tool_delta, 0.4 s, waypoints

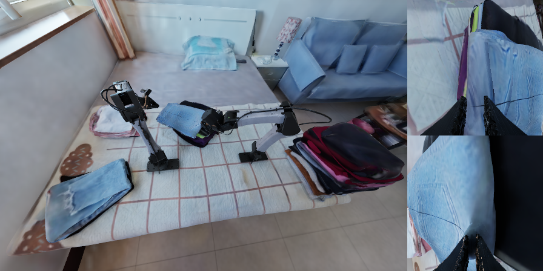R 30 579 479, -44 66 60, 66 70 -28, 9. L -304 589 634, 76 58 29, 64 -71 -29, 19. Camera 758, 5 83 55, 100 -6 0

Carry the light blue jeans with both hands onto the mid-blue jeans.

R500500500500500500494 L486499524496491497501
